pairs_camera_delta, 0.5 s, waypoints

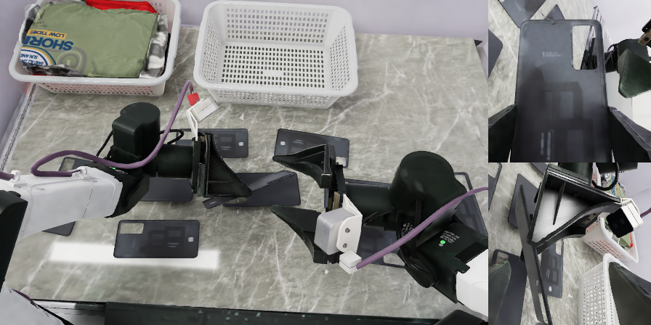R 56 38 541, -99 -6 15, -1 -91 -42, 86. L -7 38 624, 98 5 19, 19 5 -98, 76. Camera 702, 0 -46 -89

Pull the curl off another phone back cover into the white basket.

R: position x=+23 y=+20 z=+36 rotation rx=-29.4 ry=+11.9 rz=+8.3 grip=+1 | L: position x=+15 y=+23 z=+13 rotation rx=+39.7 ry=-2.9 rz=+6.5 grip=-13
